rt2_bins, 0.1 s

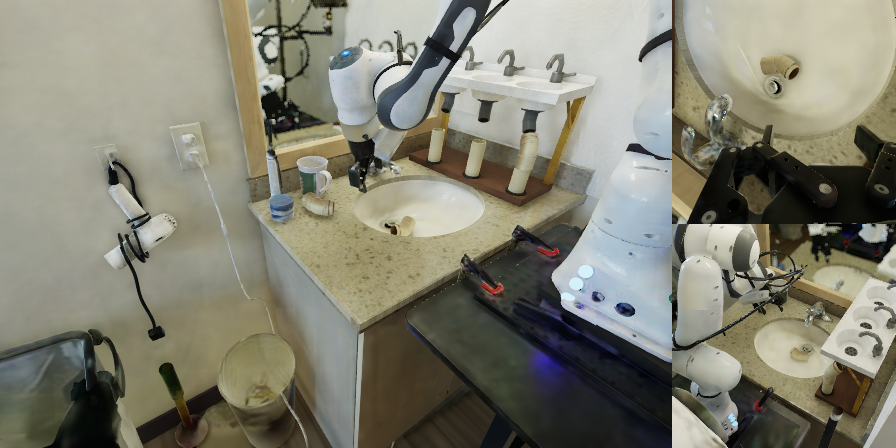R 512 159 97, 19 -35 -92, -42 82 -40, 88. Camera -159 633 489, 74 -40 -55, -48 -88 -1

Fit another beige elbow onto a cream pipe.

0 130 134 128 131 125 127 0
